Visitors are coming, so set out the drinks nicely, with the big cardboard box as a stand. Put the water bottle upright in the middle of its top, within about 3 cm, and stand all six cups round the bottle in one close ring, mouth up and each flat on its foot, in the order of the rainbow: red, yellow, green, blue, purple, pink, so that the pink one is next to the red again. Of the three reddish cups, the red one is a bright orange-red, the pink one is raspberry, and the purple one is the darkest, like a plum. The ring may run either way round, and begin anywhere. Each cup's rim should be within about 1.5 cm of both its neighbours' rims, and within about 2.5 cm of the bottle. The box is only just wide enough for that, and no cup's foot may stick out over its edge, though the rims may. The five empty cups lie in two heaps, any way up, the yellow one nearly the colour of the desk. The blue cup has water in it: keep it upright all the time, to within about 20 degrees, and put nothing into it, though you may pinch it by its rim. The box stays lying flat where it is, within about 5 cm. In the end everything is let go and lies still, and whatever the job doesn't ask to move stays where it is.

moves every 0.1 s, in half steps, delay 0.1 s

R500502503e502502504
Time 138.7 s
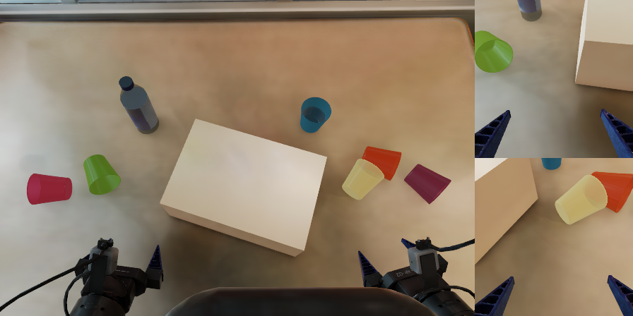C568 R580692270478560577597502526104e608606167 L444689272509557582599503487103e433628152

R497506513496504505500e507510514
R496514526491508508500e515520529
R493516539488508511500e520528544
R489518549485510514500e523532556
R488516556481514513500e525534569
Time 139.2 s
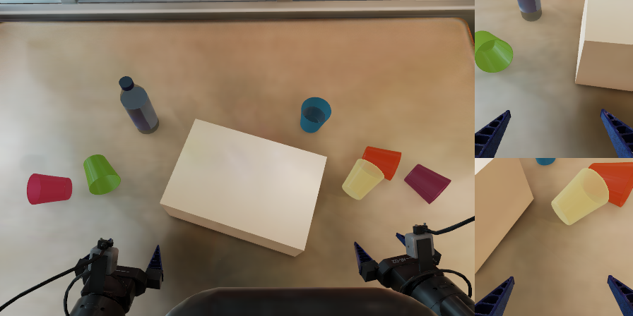C568 R579696277478565572598513517104e611610175 L444689272509557582599503487103e433628152

R489512559478516513500e527532579
R489504562480516511500e525526588
R492498562477516509500e522518593
R494490559476516506500e520512596
R501480557480518501500e515502595
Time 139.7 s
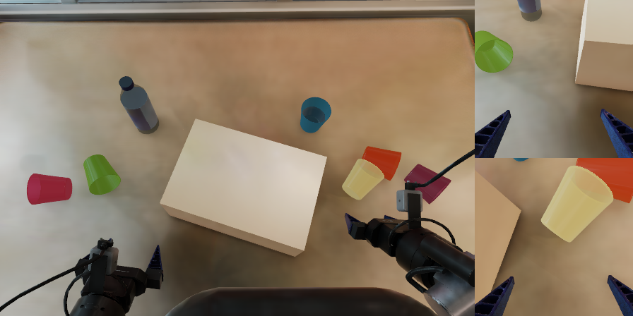C568 R577698291482579559597525496104e617616196 L444689272509557582599503487103e433628152

R505472549480520499500e512492590
R509466542481518497500e509486584
R513462537484518494500e505482573
R516462530487518494500e503480564
R513462525491514495500e502480549
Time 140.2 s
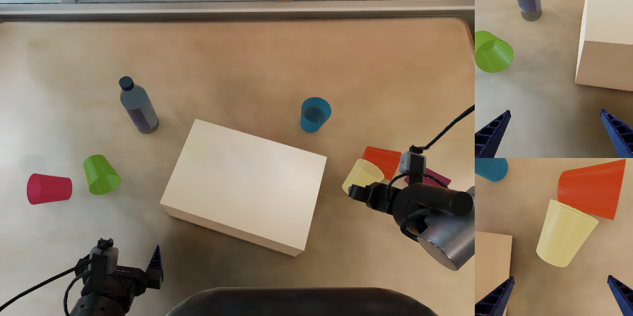C568 R580689301495589546594519473104e619614217 L444689272509557582599503487103e433628152

R513472516494510495500e501484535
R509482511495506496500e500490521
R505492504e501496508
hold
hold
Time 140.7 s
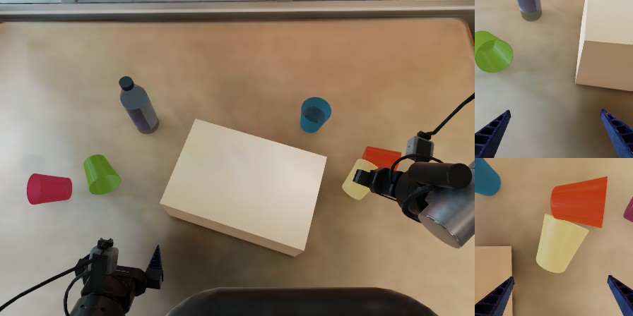C568 R581686302499590544593517469104e619612223 L444689272509557582599503487103e433628152

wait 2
R503502503e499500502
R512508508497506500500e496504510
R521516515492512501500e490510523
R524522524486516501500e483516538
R525524527482520503500e478518547
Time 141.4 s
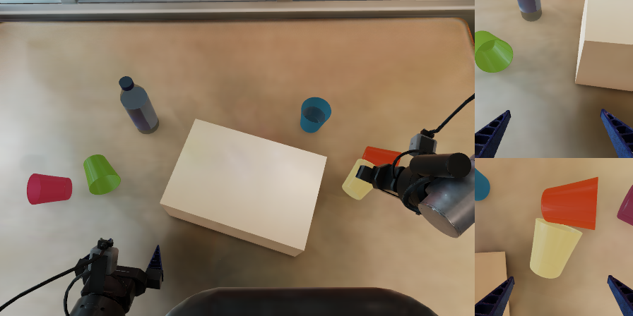C568 R585690305502593536590514458104e616613229 L444689272509557582599503487103e433628152

R522524527479522503500e471518555
R515520526478522504500e467514559
R503516524476520506500e464508564
R494510519475518507500e461502567
R487504515475518507500e458498564
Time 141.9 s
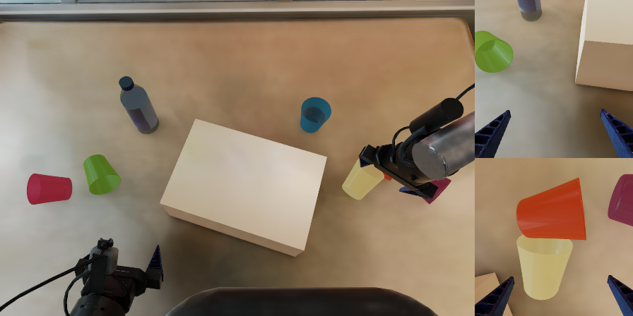C568 R587694310502599516581508442104e609615242 L444689272509557582599503487103e433628152

R483496514476516506500e458494561
R477492512479512506500e461490554
R477488509483508504500e468490543
R482490506489506504500e475492532
R487494502495504503500e486494517
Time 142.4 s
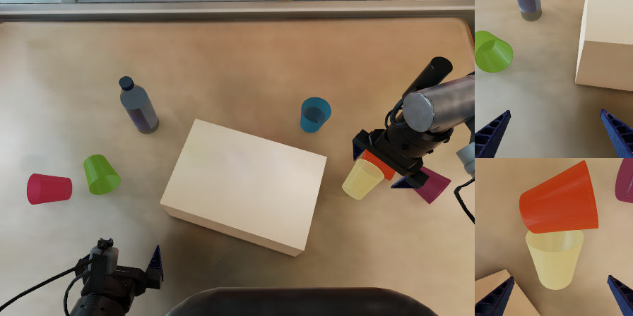C568 R582692312498600499574501433104e601614254 L444689272509557582599503487103e433628152

R496498499e493498508
hold
hold
hold
hold
hold
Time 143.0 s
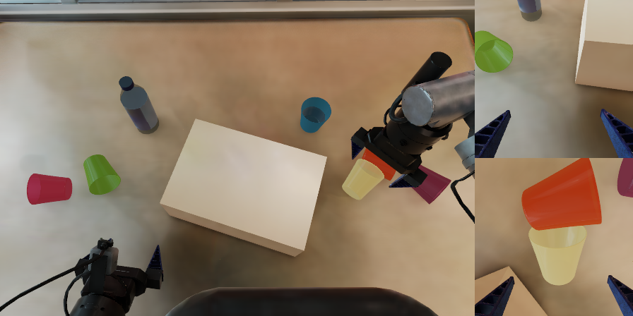C568 R582691312498600498574500432104e599614255 L444689272509557582599503487103e433628152

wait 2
R500512500
R499524502
R498532499497498500500
R498530499
R499528502
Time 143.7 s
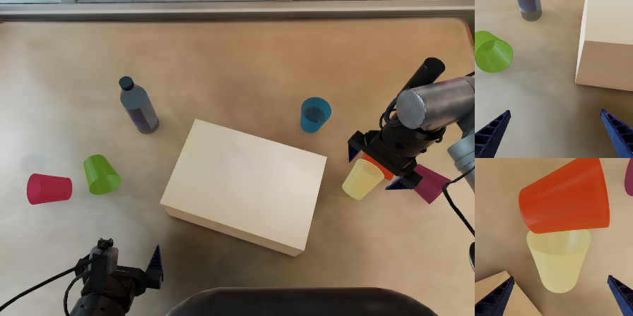C568 R581698312498600497574500433104e597616256 L444689272509557582599503487103e433628152

R500528503
R500530500
R500530497
R500520500
R500520500500500500485
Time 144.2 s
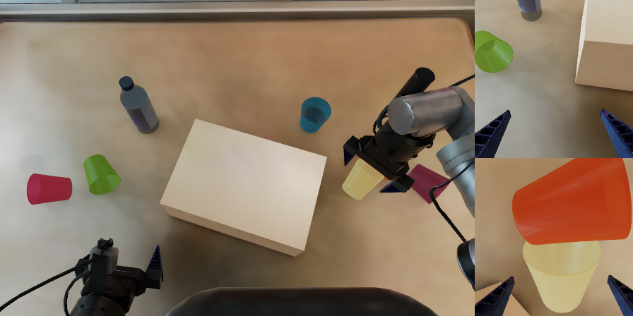C568 R581704312498600497574500433100e595618256 L444689272509557582599503487103e433628152

R500526500500500500485
R500530497500500500492
R503522497
R501510498498498499460
R502502501500498500460
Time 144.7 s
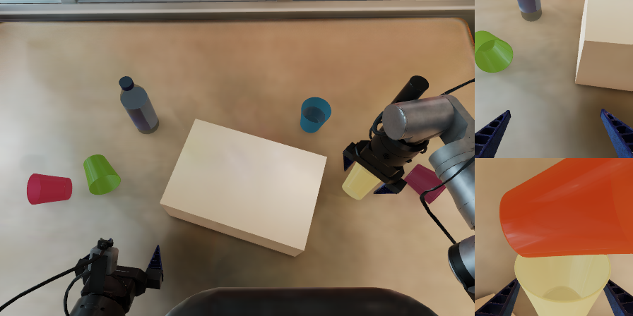C568 R581709311498600496574499433075e593620256 L444689272509557582599503487103e433628152

R500498503500500500460
R500498503500500500460
R500498503500500500460
R499500502500500500460
R500488500
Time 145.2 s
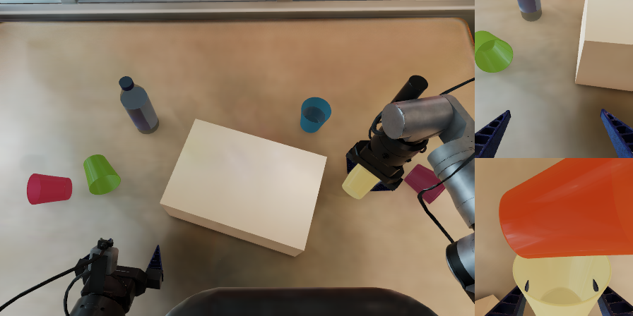C568 R581709312498600496574499433069e593620257 L444689272509557582599503487103e433628152

R500476500
R503468503
R503468503
R502470504
R500470503
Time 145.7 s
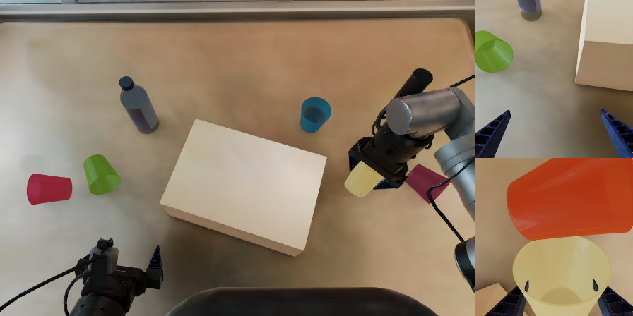C568 R581702311498600496574499433069e595618256 L444689272509557582599503487103e433628152

R500468503
R502468504
R503478503
R503478503
R502474501
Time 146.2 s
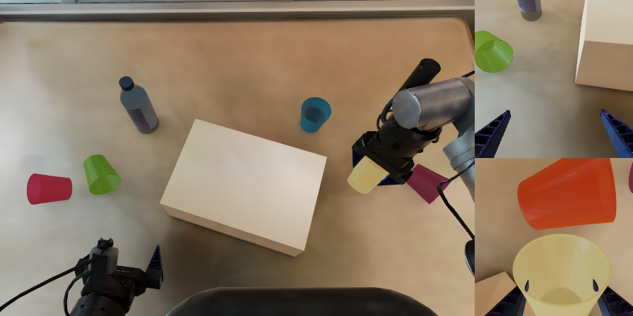C568 R581695311498600496574499433069e598614256 L444689272509557582599503487103e433628152

R502468504
R500468503e516474500
R503468503e516472500
R506470502
R502470501
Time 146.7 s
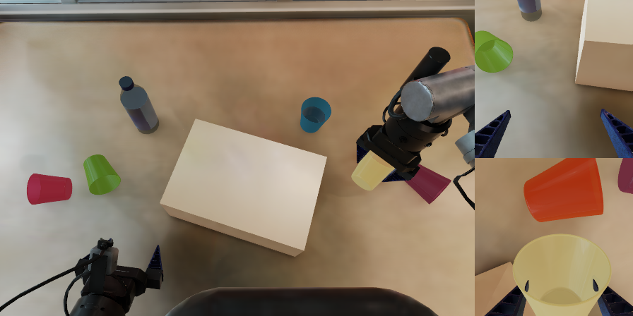C568 R581688311498600496574499433069e600611257 L444689272509557582599503487103e433628152

R500474503
R502486504
R502496501
hold
hold
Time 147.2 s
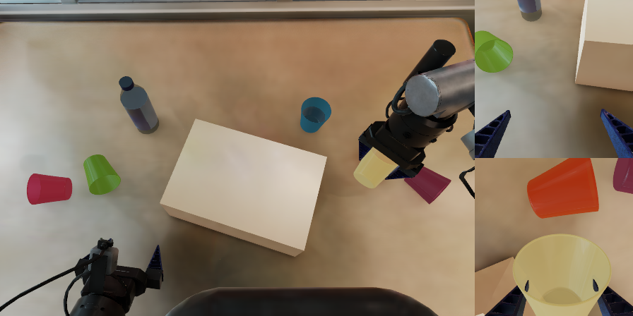C568 R581685312498600496574499433069e600609257 L444689272509557582599503487103e433629154

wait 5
L477502512494488492500
L456502523489474485500
L447496534490470484500
L447496531489470482500e480538541
L446494532489472482500e462536547
L448492532487474484500
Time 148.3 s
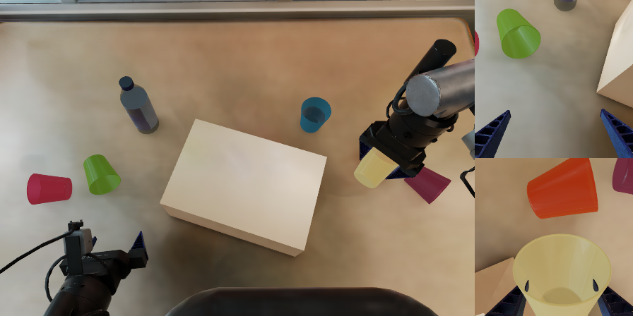C568 R581685312498600496574499433069e600609257 L431690278499566575598486514103e432637162

L447492531487470484500
L447492531489470482500
L448494529489470482500e446522562
L445492529487470484500e438516565
L448492529487474484500
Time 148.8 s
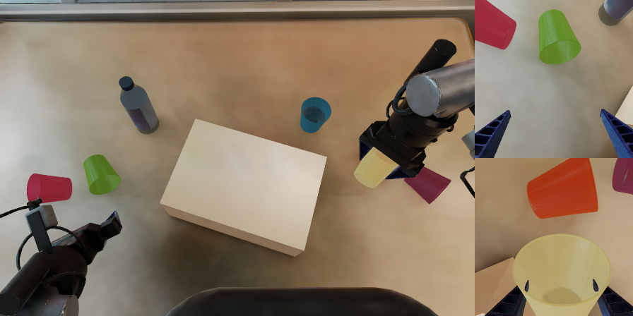C568 R581685312498600496574499433069e600609257 L417689286491577563585473545103e423645179

L448492529489472482500
L445492527486470483500
L448492526486470483500
L448490529487470484500
L450492528486470483500
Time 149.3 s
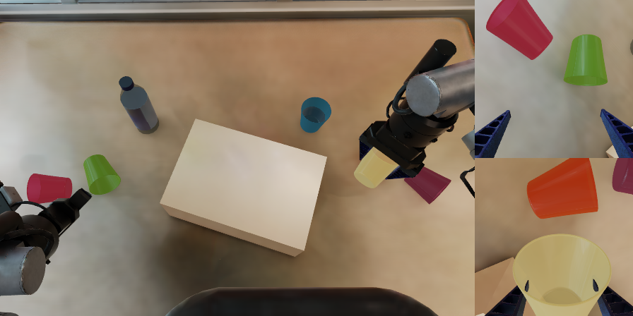C568 R581685312498600496574499433069e600609257 L405688291489586551566468568103e415648196

L450494528487470481500
L451496526487470481500e459480563
L452498525487470481500e454472556
L451498523486470483500
L455502522486470483500
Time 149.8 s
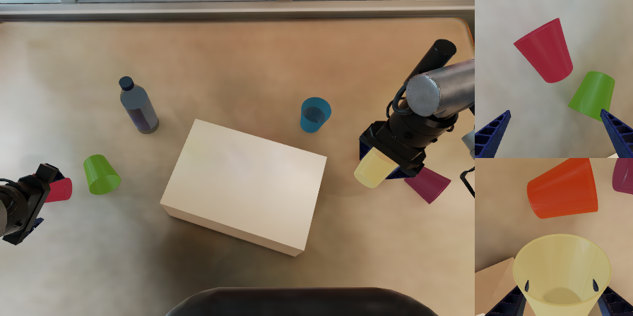C568 R581685312498600496574499433069e600609257 L392687297492593537538469587103e407644212

L458502524486470483500
L477502514492482488500e468470525
L481502513494486489500e466468515
L475512507489482491500
L477506514491482489500
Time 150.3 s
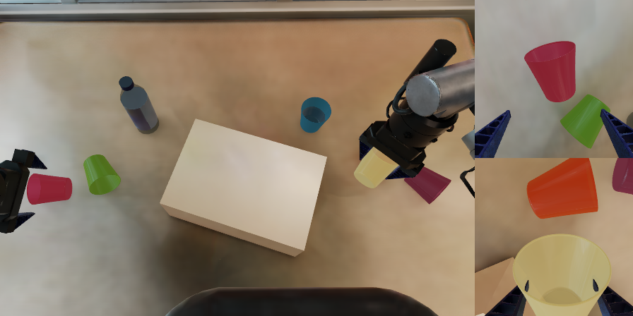C568 R581685312498600496574499433069e600609257 L384688302497596527516473595103e401637222

L488504508495490493500
L492506506497492495500e480478504
L493510505495490493500e478476504
L489512501493490496500
L495510506497492495500
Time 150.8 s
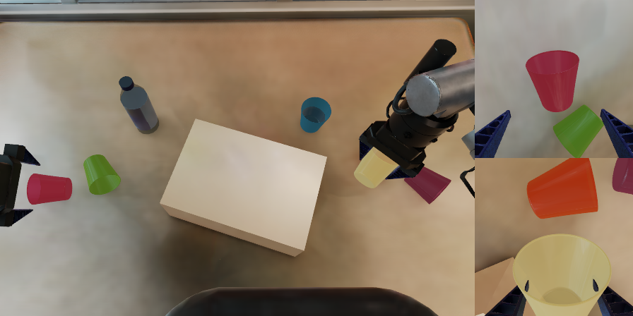C568 R581685312498600496574499433069e600609257 L382690303501597522506478597103e397633227

L493508508497492495500
L493508505497492495500e488482508
L493506505497492495500e486480507
L493506499
hold
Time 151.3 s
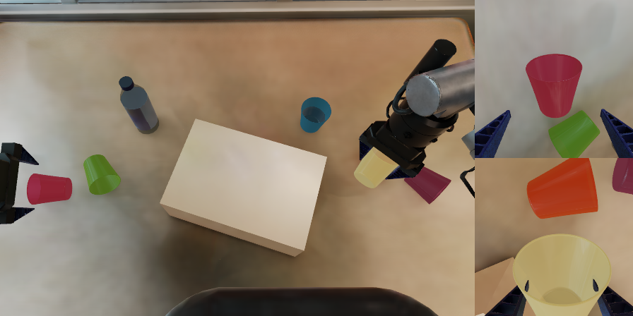C568 R581685312498600496574499433069e600609257 L380692304504598520499480598103e396630229

hold
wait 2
R502500501501498498490e501500498
R503504505504496493490e500502500
R505508510506494487490e496502502
R503512515509488484490e492504506
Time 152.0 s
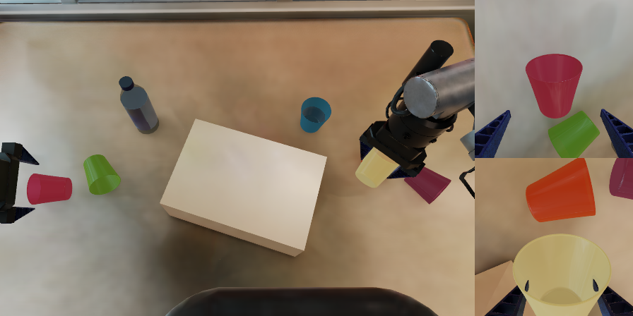C568 R582686313503600498575496434069e600609257 L380692305504598520499480598103e396630230

R499512526511484478490e488506508
R495512533515482473490e485506511
R489508541521478473490e485506508
R481502547525474471490e485508508
R467494553528470471490e481508510
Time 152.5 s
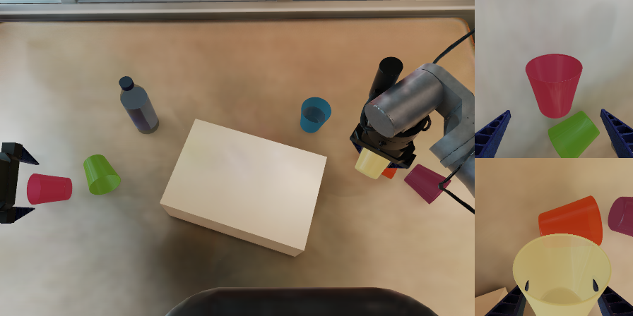C568 R583688322527595517583486445069e597611259 L380692305504598520499480598103e396630230

R452488559534466473490e480508511
R435480563537462476490e481508510
R415472559538460480490e477508512
R392464555540456484490e475508513
R373460543540454490490e475508513
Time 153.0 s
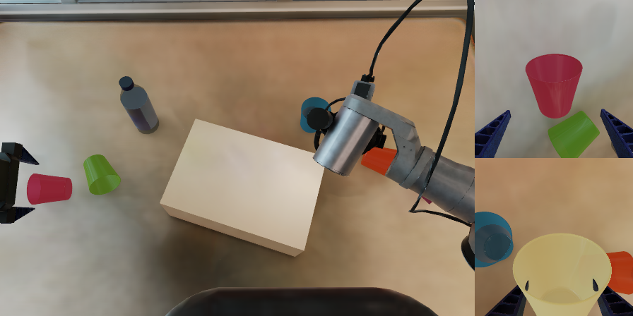C568 R566681338534574558593482469069e592613262 L380692305504598520499480598103e396630230

R356454529541452496490e477506512
R346450513538452499490e477506512
R336448493536450504490e475506510
R335444474535450509490e479504509
R342446456531452511490e479504509
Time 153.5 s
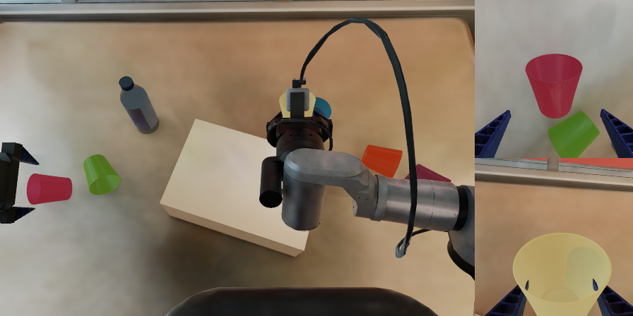C568 R528667341501546589599487505069e586615264 L380692305504598520499480598103e396630230

R348448443525454514490e479504509
R360448432522458517490e481504507
R376450427521460515490e483502507
R394456424517464514490e485502505
R414462431512470513490e488502505
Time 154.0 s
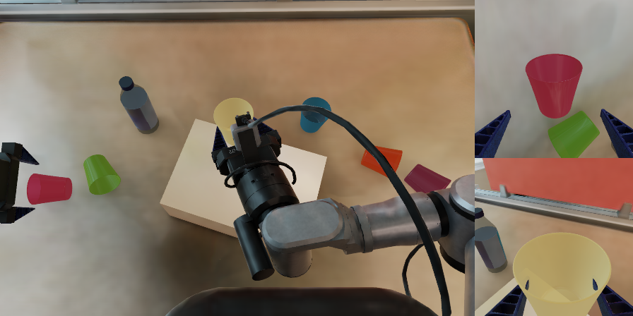C568 R494653325464524590592496539069e582615266 L380692305504598520499480598103e396630230

R430468440508474512490e490500505
R451476453506482508490e493500502
R471484470505488504490e493500502
R486494488e499500502
R494496498
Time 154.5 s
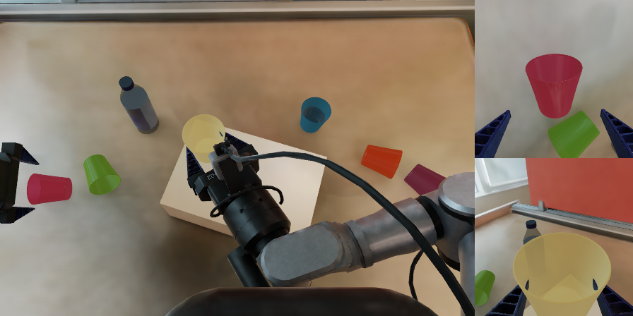C568 R484649315450518585586499551069e580616266 L380692305504598520499480598103e396630230

hold
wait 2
R498510499
R498522499499500502490
R498534496
R498532496
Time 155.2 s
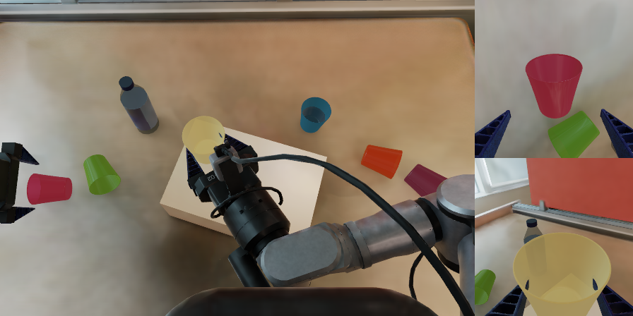C568 R484652316450517585586500551069e580618265 L380692305504598520499480598103e396630230

R498532496
R498532496
R498532496
R497532497497500500490
R497522497
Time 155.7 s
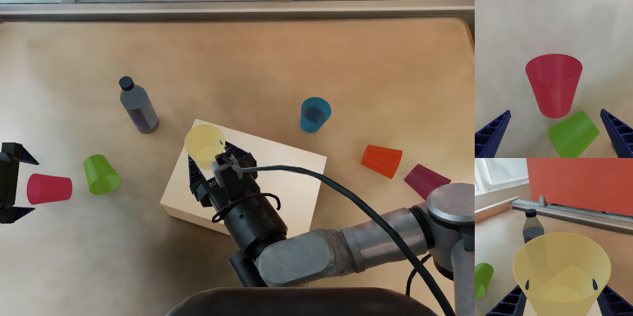C568 R484660315450518585586500551069e579622264 L380692305504598520499480598103e396630230

R497520497
R497526497
R498532496
R498532496
R498532496
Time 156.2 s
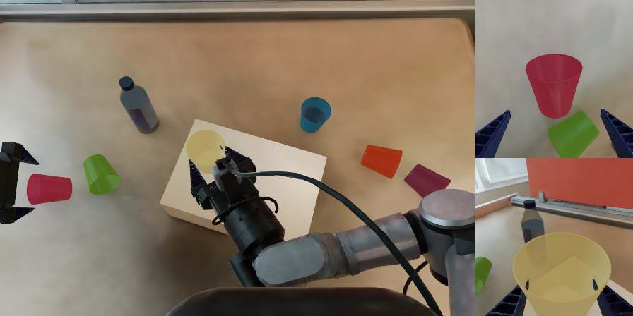C568 R483666315450518585586501551069e578624262 L380692305504598520499480598103e396630230

R498532499
R498532499
R498528496
R498518496498500499520
R497506497498500499520
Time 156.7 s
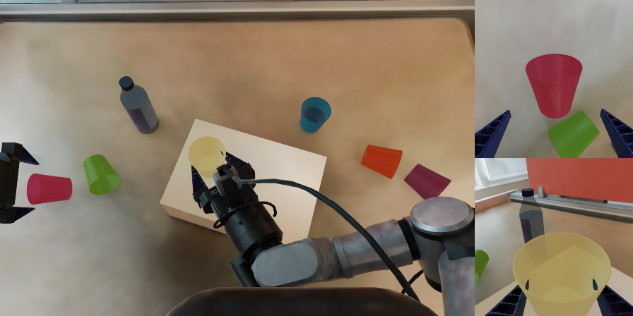C568 R484672315450519585586500550079e577627261 L380692305504598520499480598103e396630230

R497500497500498500516
hold
hold
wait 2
R504492493
R508482488
